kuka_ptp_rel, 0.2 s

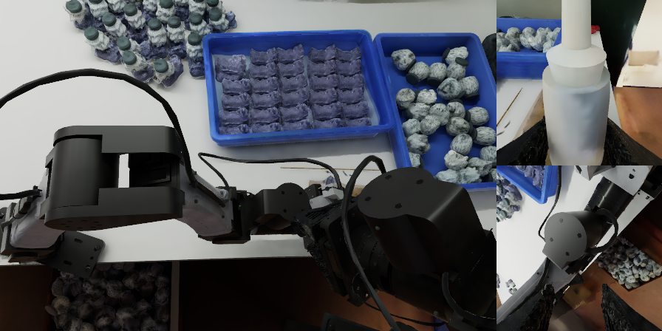R joints 62 59 72 -69 -1 103, 110 -93 256, 24 49 -84, -58 -62 -53, 42. L joints -68 125 55 55 -1 0, 207 -196 69, 37 -89 -26, -92 -39 1, 45. Camera -3 -3 700, 36 2 -93, 30 -95 9

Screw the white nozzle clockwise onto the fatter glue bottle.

R: PTP_REL {A1 -0.06, A2 0.00, A3 0.00, A4 0.00, A5 -0.03, A6 0.00}
R: GRIP(42.5)
L: PTP_REL {A1 -2.34, A2 4.39, A3 8.58, A4 -4.39, A5 -6.61, A6 -1.43}
L: GRIP(0.0)
